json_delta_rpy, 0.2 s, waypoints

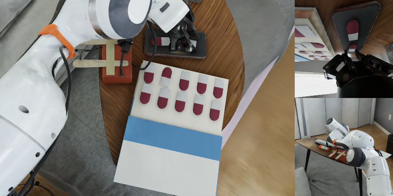R 636 -583 -7, -7 -59 -81, 100 -9 -2, 37. Camera 299 -480 629, 27 0 -96, 10 -99 3

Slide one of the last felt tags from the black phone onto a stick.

{"arm": {"position": {"x": 3.3, "y": -1.3, "z": -0.4}, "rotation": {"roll": 0.0, "pitch": -0.6, "yaw": 0.4}}}
